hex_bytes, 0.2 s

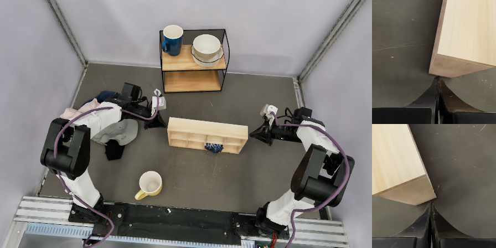R 285 805 396, -82 44 37, 46 10 88, 0. L -72 808 437, 89 45 -1, 6 -14 -99, 0. Camera 921, 2 88 48, 100 -2 0

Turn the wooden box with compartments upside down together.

80E80781A89178A933FFF80C7EF8177647BC6B6FFF
